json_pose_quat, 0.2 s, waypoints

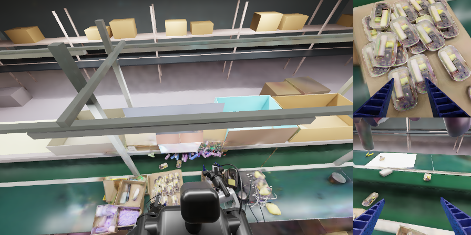R 441 -214 236, 95 16 -26, 17 -99 1, 103. L 224 209 44, 64 -17 -75, -26 -97 0, 60. Camera -73 49 1337, 70 -1 -71, -4 -100 -3
{"right": {"position": [0.441, -0.214, 0.236], "rotation": [0.045, -0.791, -0.070, -0.607], "gripper": 0.103}, "left": {"position": [0.224, 0.209, 0.044], "rotation": [0.045, 0.927, -0.122, 0.351], "gripper": 0.060}}

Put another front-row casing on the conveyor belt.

{"left": {"position": [0.202, 0.221, 0.038], "rotation": [0.044, 0.928, -0.122, 0.349]}}
